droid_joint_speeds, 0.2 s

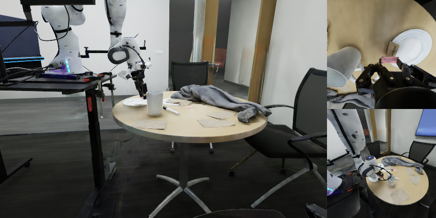R joints -21 44 1 -139 -37 195 -14, 446 -61 64, 17 11 -98, -49 87 1, 60. Camera 618 -1175 332, -4 95 -29, 100 4 0

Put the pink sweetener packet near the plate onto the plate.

[0.61, 0.01, -0.10, 0.04, 0.54, -0.04, 0.43, 0.77]
